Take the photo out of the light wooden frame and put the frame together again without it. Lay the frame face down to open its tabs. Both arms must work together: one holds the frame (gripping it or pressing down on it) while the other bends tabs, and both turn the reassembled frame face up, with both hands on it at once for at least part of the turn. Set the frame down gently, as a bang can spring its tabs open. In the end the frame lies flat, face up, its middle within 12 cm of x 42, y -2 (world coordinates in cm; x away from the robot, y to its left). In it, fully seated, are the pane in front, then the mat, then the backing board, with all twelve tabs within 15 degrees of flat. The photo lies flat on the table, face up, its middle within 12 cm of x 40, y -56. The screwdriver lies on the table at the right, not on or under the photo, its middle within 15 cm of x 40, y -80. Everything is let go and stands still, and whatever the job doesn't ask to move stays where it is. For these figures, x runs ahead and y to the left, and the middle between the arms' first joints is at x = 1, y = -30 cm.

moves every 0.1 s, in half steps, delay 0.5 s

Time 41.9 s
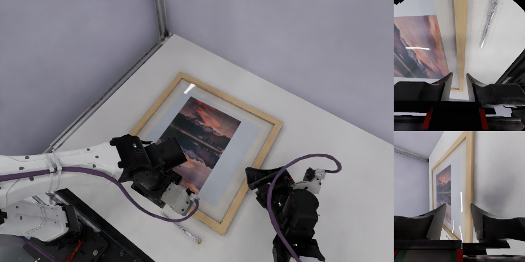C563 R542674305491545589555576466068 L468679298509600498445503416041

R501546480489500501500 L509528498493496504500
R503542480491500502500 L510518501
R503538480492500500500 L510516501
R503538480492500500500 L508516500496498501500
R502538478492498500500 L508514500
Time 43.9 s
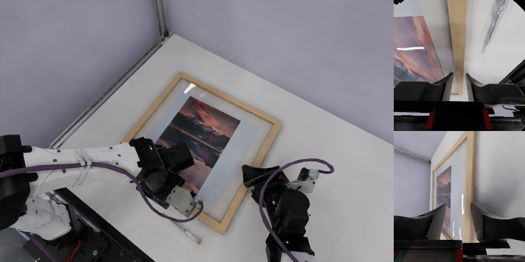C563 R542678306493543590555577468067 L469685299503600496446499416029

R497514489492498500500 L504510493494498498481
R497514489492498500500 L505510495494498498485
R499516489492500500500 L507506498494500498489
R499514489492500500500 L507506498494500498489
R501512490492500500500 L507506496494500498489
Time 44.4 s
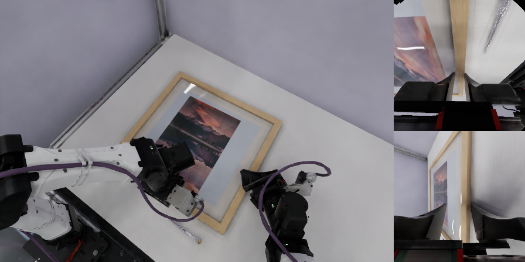C563 R542680305492545589555577466067 L468685298502600496447497415024

R501512490492500500500 L507506496
R500512492494500498500 L507506496
R498512491494500498500 L507506496
R500512492494500500500 L507506496
R501512490492500500500 L507506496
R501514490492500500500 L508506494
R499512489492500500500 L507506496
R500512492494500498500 L507506496
R500512492494500498500 L507506496
R501512490494500498500 L507506496
R501512490492500500500 L507506496
R501514490492500500500 L507506496
R501514490492500500500 L507506496
R500512492494500498500 L508506494
R498504493494500498500 L505496497496500499490
R497498497 L500486500498500501490
R497500495 L500474500495500505490
L502462501490500506490
L504448501488500507490
L500440500486500506490
L496440499486500506490
L494442498486500506490
R496500499 L494452498488500505490
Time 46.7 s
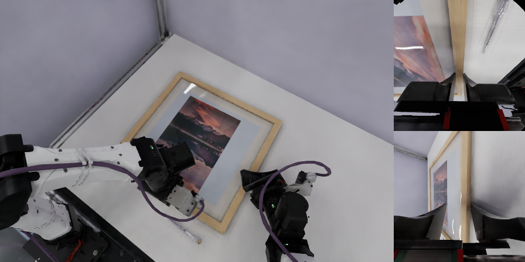C563 R542680305491545589555577466067 L469684298501600494447496415021

R491498502 L494462498491500504490
R486498506 L492472498493500502490
R478498511 L492478498
R471498517 L492480498
R464500519 L492480498
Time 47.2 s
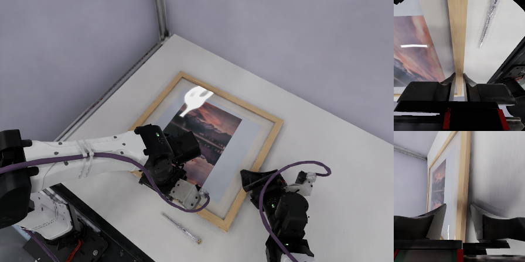C563 R542680305491545589555577466067 L470677299497599488448488415021

R468502518 L492480498
R476500518 L493482496
R489502516 L495498496501500498490
R494500515 L495514496503500497490
R494500515 L497526497507500496490
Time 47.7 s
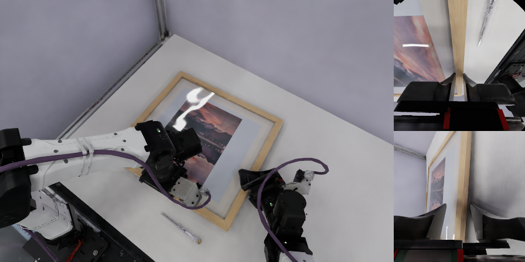C563 R538680305490547588556576465067 L470675299496599487448487416021

R494500515 L497534497508500494490
R494500515 L497534497510500494490
R494500513 L497526497509500496490
R494500513 L499524498509500496490
R494500515 L498524499509500496490
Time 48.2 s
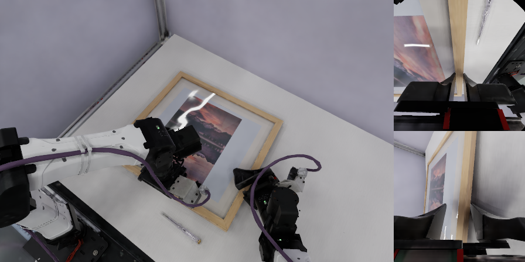C563 R537680306490548587556575465067 L469675299497599486448486416021

R494500513 L498526499511500497490
R494500513 L498526499511500497490
R494500513 L498524499511500497490
R494500515 L498522499509500498490
R494500515 L500518500509500498490
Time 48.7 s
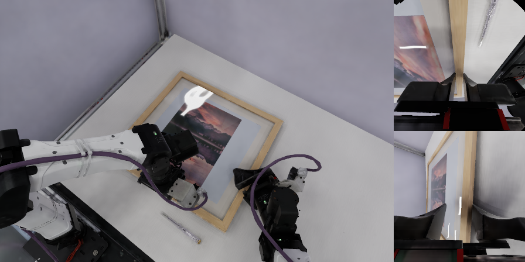C563 R537680306490548587556575465067 L469679299500599488447490416021

R494500513 L500514500508500500490
R494500513 L500514500508500500490
R494500513 L500512500508500500490
R494500513 L500514500508500500490
R494500515 L500510500506500500490
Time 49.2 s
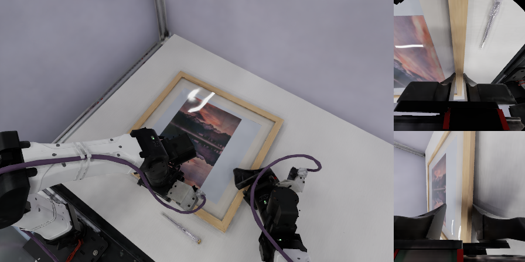C563 R537680306490548587556575465067 L469681299501599490447492415021

R494500513 L500506500
R494500513
R494500515
R494500515
R494500513
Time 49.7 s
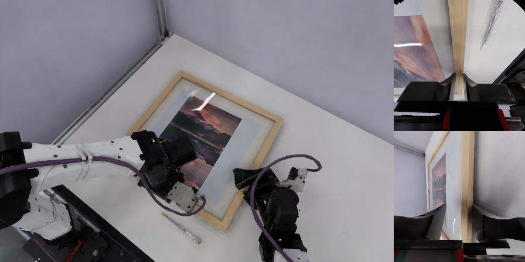C563 R537680306490548587556575465067 L469683299501600492447494415021

R496500505500502500500
R498502499500500500500
L500500500500500500514
hold
L500496500500500500520
L500492500500498500509
R501494498502502501490 L499474502500498500506
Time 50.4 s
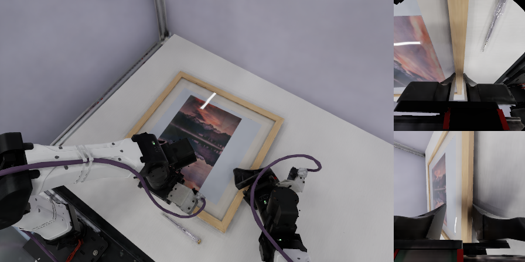C563 R537680306490548587556575465067 L469683299501600493447494415021

R505486497501504502490 L499456502
R505472497504504507488 L500436506
R505450504511504511495 L505424512
R505440504516504519492 L492418514
R504428509521502522495 L475416514
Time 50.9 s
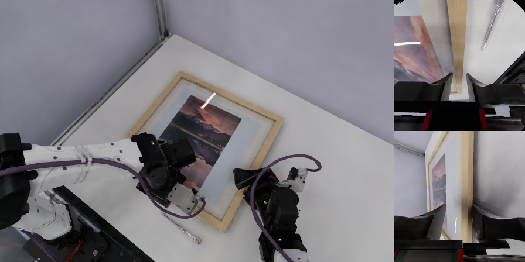C563 R537681305490549587555575464061 L468682298500600493447494415041

R504420516526502526493 L463416515499500502508
R504408522534502528500 L455414519499502504508
R503402526538502529493 L473432524501490496512
R504392532544502529500 L489450526503478490507
R503384540548502528494 L504466530504466485505
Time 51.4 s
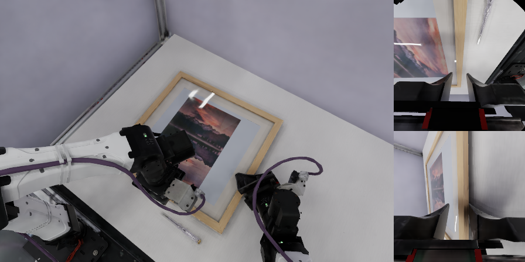C563 R538683302488551585550577461048 L467669298502600494448496415042

R502374546553504527500 L516468533506458479500
R505368551557504528494 L525464538505452474500
R503366551559504528500 L535460541507450469500
R500360552559504527493 L540456544508448465500
R499354549558502524495 L542456545508448463500
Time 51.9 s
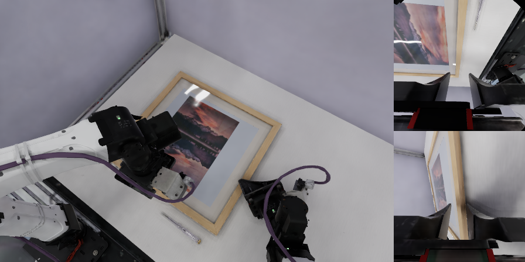C563 R538683299483550585538583459040 L462659301504600495454498411055

R503376542552502516480 L542456545506450464500
R507398535543504510483 L540456542506454464500
R512414532538504504488 L539460540505460468500
R515422529535506501485 L536464537506468471500
R515424529535506501486 L536466535505472474500
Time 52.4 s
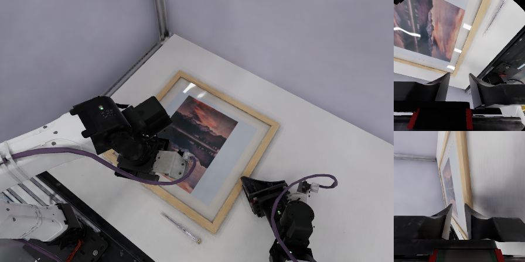C563 R537677302478537590524592468031 L463654304516599501481504402055

R515422527535506501493 L534466536505476474500
R515422527533506501500 L534464536505476474500
R515422527534506499500 L533464538507478475500
R515420529534506499500 L532466534506482477500
R513422526534504499500 L531470531507488481500
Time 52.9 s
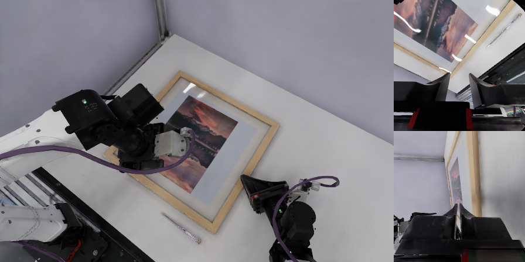C563 R537674303476533591520594472000 L465650307526596507503507400055

R510430524530504498500 L528474528507492483500
R509438521526504497500 L526478528506494485500
R505446518521502498500 L524478527506496485500
R504456516518502497500 L524478527508496486500
R503464513513502497500 L520482524508498488500
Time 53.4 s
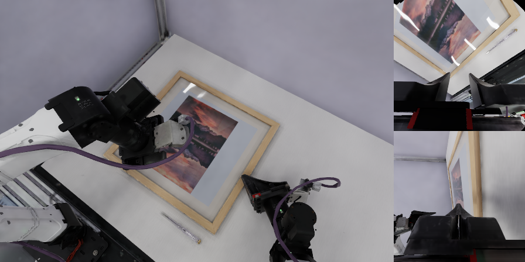C563 R537672304477529593519595475000 L467648308531595510514506401055

R502476509509502498500 L516490517504498493500
R501486502 L508496508
R500492500 L503500503
R500496500 L500504500
L498508499
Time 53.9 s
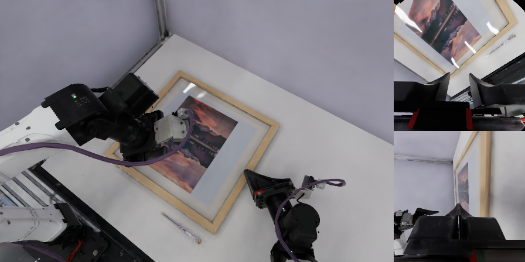C563 R538667306478521595519597483000 L469646311535593513517508402055

L498508499
L499508498
L497506497
L497502497
L497502497
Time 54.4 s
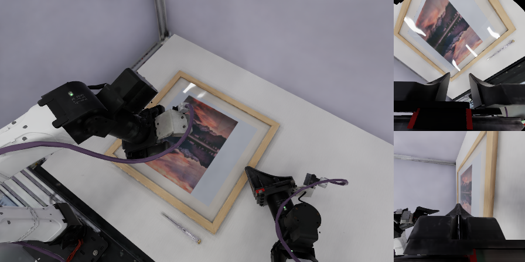C563 R539665307479518596519597486000 L470645312538592515518508402055

L497502497
L497502497
L497502497
hold
hold
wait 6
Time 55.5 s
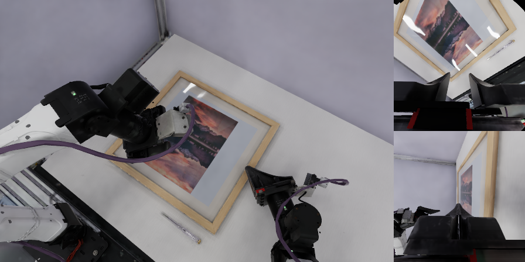C563 R539665307479519596519597485000 L470645312537592514518508402055

hold
R508504494497500495518 L496502491500516506491
R518508486496500493518 L495502482501530511491
R526512480493500488534 L493516473502542517489
R534518476492502485520 L494530469503552519495
R525538478487500480526 L497556466502556521500
R510558480482498476513 L492582467502556523500
R501562482481498480509 L494570478502544517500
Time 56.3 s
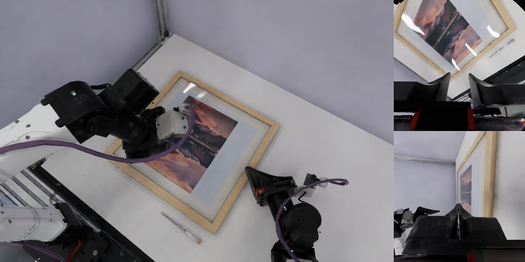C563 R539665307479520596519597484017 L469646311535593513515508401047

R497570487479500478512 L502568486505544514500
R498572493480500476511 L508568492508546510500
R497564495483500479508 L510560492508540510500
R492566498486500482500 L506564491507540512500
R489568501489500487500 L509558496508538508500
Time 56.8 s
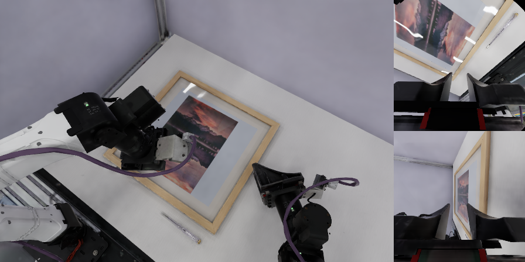C563 R544666305482525595527594481048 L466655305525597502488505401043

R491572502489500489500 L508560494508538508500
R492566500490498491500 L507546498506530508500
R496546501496498493500 L508536500507528506500
R496530501498498493500 L508530500507524504500
R495526503 L504532495507524506500
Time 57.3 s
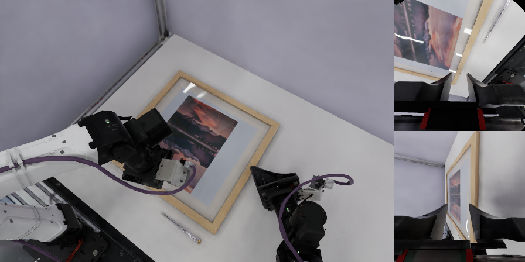C563 R544671305486532594536590475059 L465666302519598498468505405043

R495526503 L502532494504522507500
R495526503 L503528497504520507500
R494524500 L502526499505520505500
R496516499 L501526496505518505500
R498504499 L499526496502518507500
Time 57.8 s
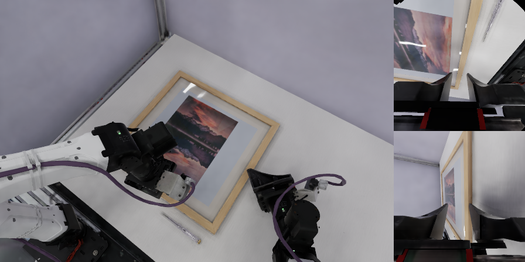C563 R544676304487535593537588471059 L465673300515599497456504410043

L501522496503516505500
L502516499503514505500
L502512499503512503500
L502508501503510503500
R499504498 L500508500501508502500
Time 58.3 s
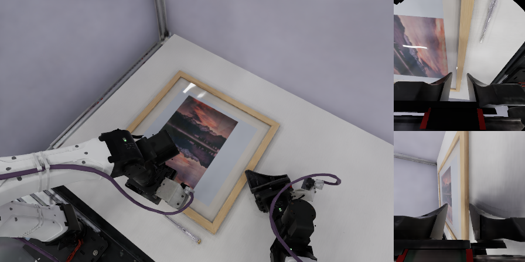C563 R543679305487537592539587471059 L465677299512599497449503414043

R499504498 L500508500501508504500
R501504498 L500508500501508504500
R501504498 L500508500501508504500
L500504500
R501504498
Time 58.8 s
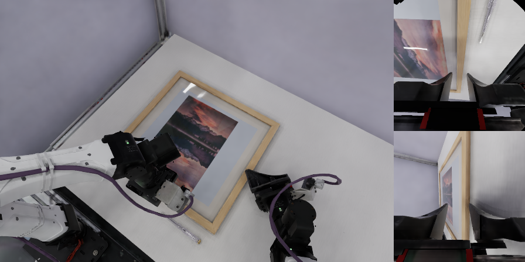C563 R543679305487536592540587472059 L465678299512599497447504415043

hold
hold
hold
R496504499 L498510501498500501500
R493508502499502502500 L495520503496500505500
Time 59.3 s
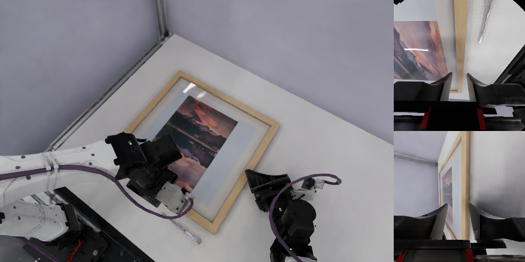C563 R543679305487536592540587472059 L465679299510599497444503417043

R493506502 L498526501496500507500
R493504502 L498526501494498507500
R497496503 L499520502496498505500
R499494502 L499516504497498503500
R499494502 L499514502
R499494502 L499514504497498503500
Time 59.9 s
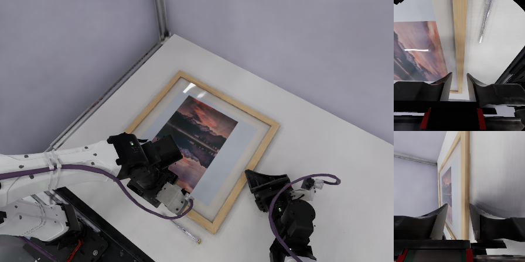C563 R543680305487537592540587471059 L465681299507600496443501418043

R499496502 L499514502
L499514502495498503500
L499512502
L499512502497496503500
L499512502
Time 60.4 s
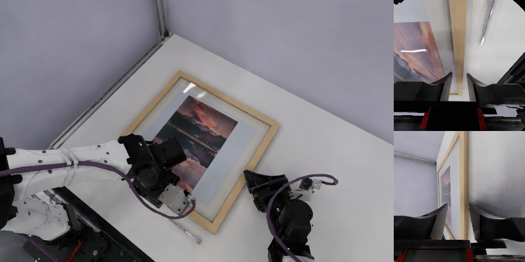C563 R542680305488537592540587471059 L465685299504600494443497418043

L499512502
L499512502
L499512502
L499512502496498501484
L499512502498498501484
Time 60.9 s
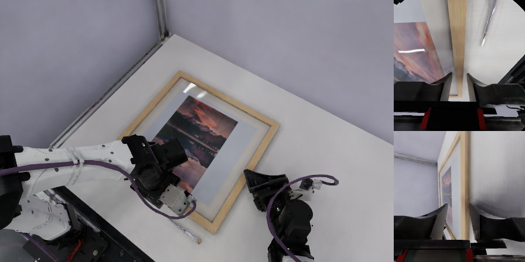C563 R542680305488536592539588471059 L465685299503600494443496418042

L499510498495498503488
L497510495493496502500
L497510495493496502500
L497510495493496502500
L497510495493498502481
L497510495493498502481
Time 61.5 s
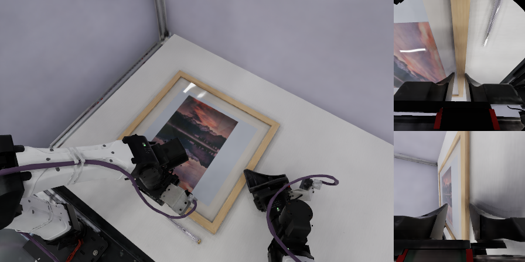C563 R542680305488536592539588471059 L465685300503600495443498418029

L499512498496498501485
L502512501496498501489
L502512501496498501489
L502512501496498501489
L502512501
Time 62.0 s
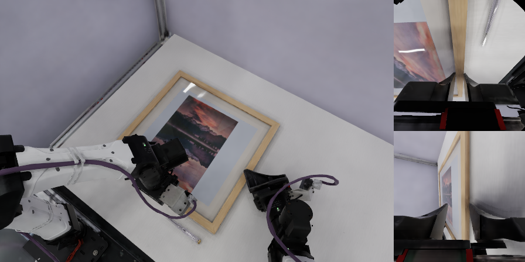C563 R542680305488536592539588471059 L465685299502600494443496418021

L502512501
L502512501
L502510501
L502512501
L502510501
L502510501
L502512501
L502510501
L502512501
L502510501
L502512501
L502512501
L500500500
R500500500 L500488500
L500474500495498505490
L500460500490498506490
L502444501488498507490
L500432500483498508490
L498430499483498510490
L496428499483498510490
R498498501 L494436498483498508490
R493498504 L492442498486500506490
R480498513 L490456497488500505490
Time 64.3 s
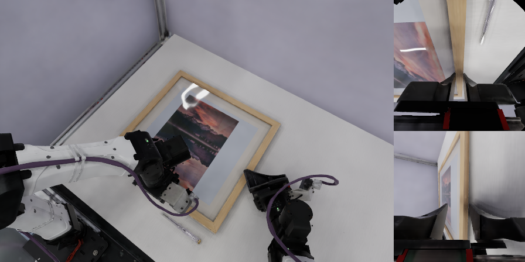C563 R542680305488536592539588471059 L466681299499600491443492418021

R467498522 L491468495491498504490
R460498533 L493476496491498502490
R457494542 L493478494494498500490
R468490543 L493478494494498500490
R473492536 L493480496494498500490
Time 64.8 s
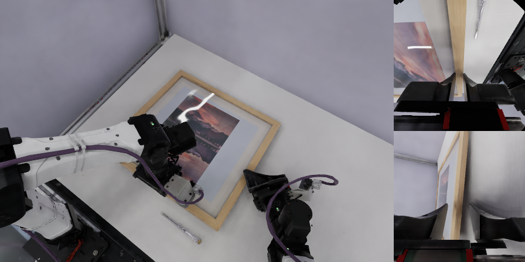C563 R540680305487536592539587471059 L466672300494599484444484419021

R488492528 L493480494494498500490
R494494521 L496486493494498500490
R496498515 L500502492499500498490
R494502513 L501520490502500494490
R493502511 L503536490506500491490
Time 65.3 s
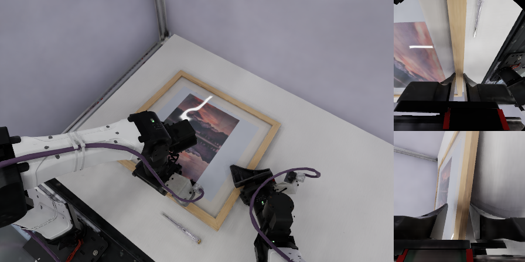C563 R532681310485536592540587472059 L466671300494598484444483419021

R491502510 L500548492509498490490
R493494511 L502546494509498490490
R499492510 L504542495508500492490
R504492507 L505536495510500492490
R502492507 L505536495510500494490
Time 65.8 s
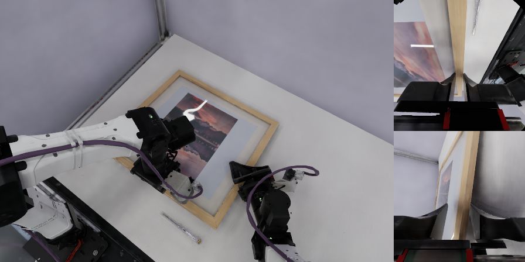C563 R532681311488536592539587471059 L465671301494598483444483419021

R502492507 L505536497510500494490
R501492504 L503530497507500496490
R501492504 L503532497507500496490
R499492502 L503532497509500496490
R501492502 L503532497509500496490
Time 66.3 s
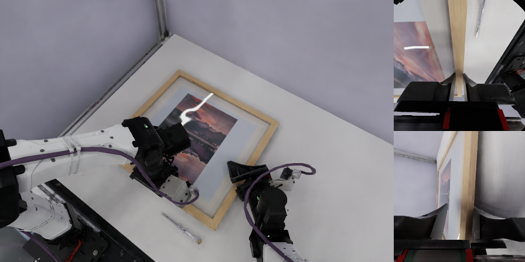C563 R531681312488538592538587469059 L465677300498599486444488418021

R501492502 L502526499507500498490
R499492502 L502520499507500498490
R499492502 L502518499
R499492502 L501518496
R499492502 L501518496
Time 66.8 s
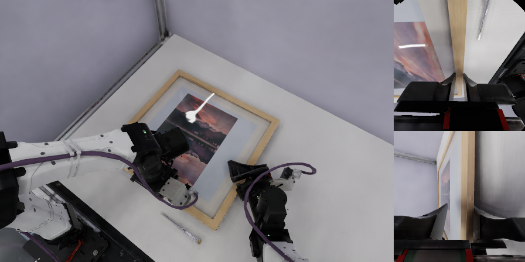C563 R531681312489538592538587469059 L465680300500599489444491418021

R499492502 L501514498
R499494502 L502508499
R499494502
R499494502
R498494501
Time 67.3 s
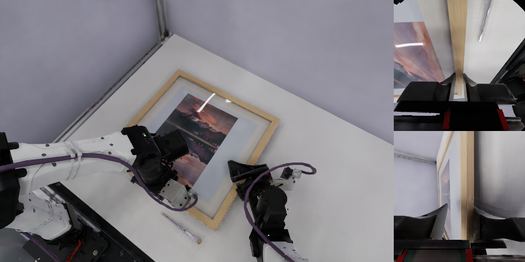C563 R532681312489538592539587469059 L465681300501600490444493417021

R498494501
R498494501
R498494501
R498494501
R499494502
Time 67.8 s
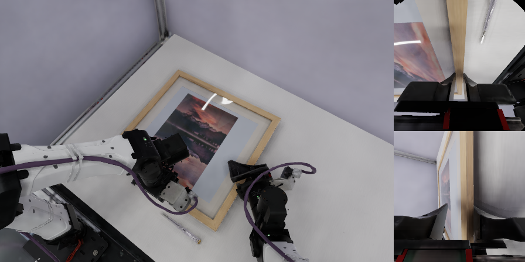C563 R532681312488537592540587470060 L465682300501600492444494417021

R499494502
R499494502
R499494502
R499494502
R499496502
R498494501
R498496501
R498496501
R498496501
R499496502
R498496501 L500500500
R498496501 L498502499
R498496501 L498502499500498500514
R499496502 L499504498
L499498498500498500520
L499494502501498498509
R501496498 L500476506501498498506
R499490496499500502500 L502458509
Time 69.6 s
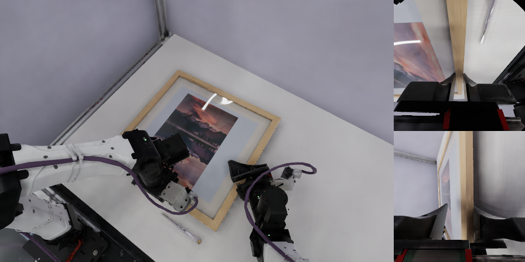C563 R532680312488537592539587470060 L465682299501600492444493417027

R499484496502500507492 L503436513503496497500
R500476494506500510492 L503420518504496495500
R500474494509500513490 L488412520504496495500
R502474492510502515495 L470412519
R505478491512502516492 L453410518501496502508
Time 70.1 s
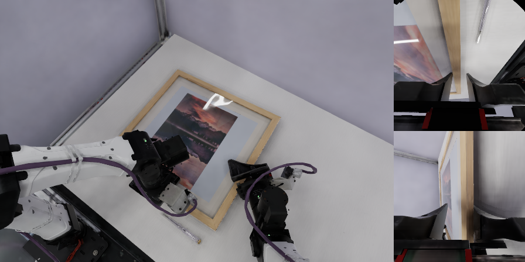C563 R531680313487536592538588471059 L464680298499600490444491418041

R506486487510502515494 L449410521501496502508
R507494483508502515491 L466428524503484497512
R505500483508500515495 L482448526505472491507
R507506483506502516492 L496462530506460485505
R509512484504502516495 L507464535510452480500
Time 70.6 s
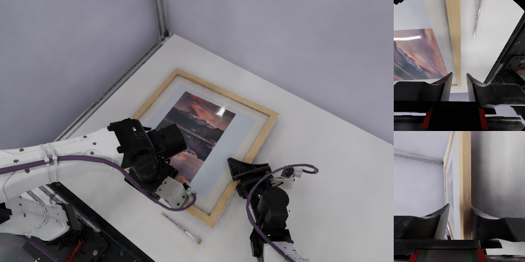C563 R530675314484529594531592477048 L463667300502600492443494418043

R509508484504502516491 L516460540511444476500
R509504484505502514494 L521456543512442472500
R511512484502502509479 L527456547513442468500
R511522484499502504482 L527458547510446470500
R512532485496502501487 L525462544510452472500
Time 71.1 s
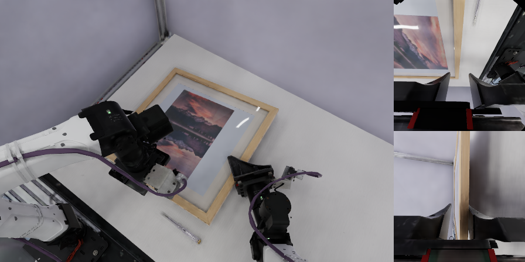C563 R528671314481519596520597485037 L459658302506600493453497412055

R512534485494504500483 L526462542509458474500
R512530485494504498483 L524466540511464476500
R512528485494504498484 L523464537510466478500
R512528485492504498490 L522464539510468478500
R512528485492504498490 L520464541510468478500
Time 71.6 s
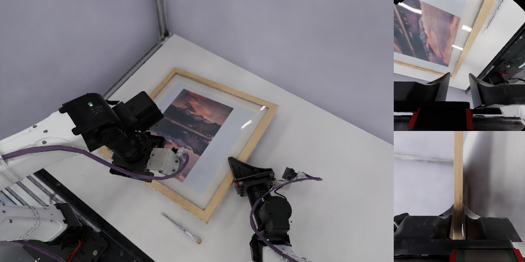C563 R528669314480513597514599490017 L461654305518598500479504402055

R512526485492504498490 L517468538510474480500
R512526487492504498490 L516472533511480484500
R513522491492504498490 L514474531510484486500
R512520495494504498490 L514476531509486488500
R511518499495502496490 L514476531509488488500
